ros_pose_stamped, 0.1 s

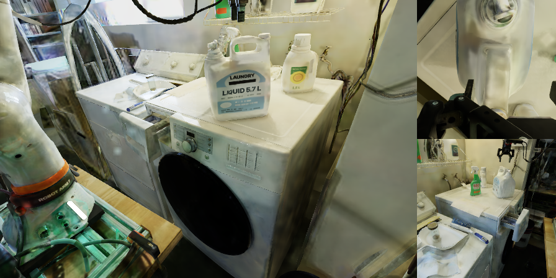R 600 -243 377, 3 0 -100, 76 65 2, 88. Camera -62 -591 413, 67 52 -53, 57 -82 -8
pose: {position: {x: 0.6005, y: -0.2430, z: 0.3769}, orientation: {x: 0.418, y: 0.908, z: 0.005, w: 0.014}}
gripper: {position: 0.0878}

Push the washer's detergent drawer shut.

pose: {position: {x: 0.5967, y: -0.2463, z: 0.3665}, orientation: {x: 0.422, y: 0.906, z: 0.002, w: 0.001}}
gripper: {position: 0.0877}
